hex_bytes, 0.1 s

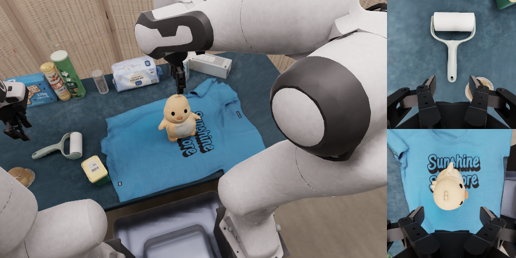R -57 564 614, -1 100 1, 28 1 -96, 85. L -590 699 516, 4 100 1, 29 0 -96, 52. Camera 861, 0 80 60, 100 0 0

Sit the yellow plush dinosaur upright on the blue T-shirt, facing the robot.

800800800800800800000800800800800800800655
